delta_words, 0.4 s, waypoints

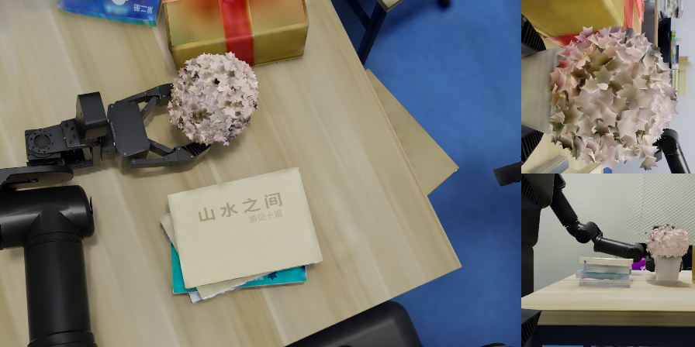R 342 822 162, -95 0 -30, 0 100 0, 94. L -83 855 256, 92 26 28, 29 0 -96, 69. Camera 901, 0 98 20, 100 0 0

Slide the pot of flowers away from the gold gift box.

R right 0 tipaway 0 L left 73 up 2 near 30 ccw 24 close 11
